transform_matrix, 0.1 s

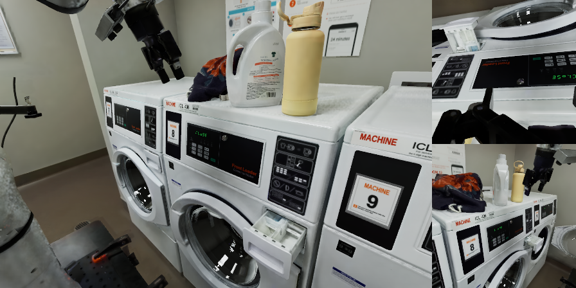R 408 4 105, 26 -22 -94, 19 97 -18, 88. Camera 69 -468 168, 66 64 -40, 68 -73 -5
matrix: -0.947 0.187 0.261 0.408 0.129 0.966 -0.223 0.004 -0.294 -0.178 -0.939 0.105; gripper: 0.088

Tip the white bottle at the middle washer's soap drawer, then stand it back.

matrix: -0.889 0.308 0.339 0.452 0.224 0.938 -0.264 0.024 -0.399 -0.159 -0.903 0.124
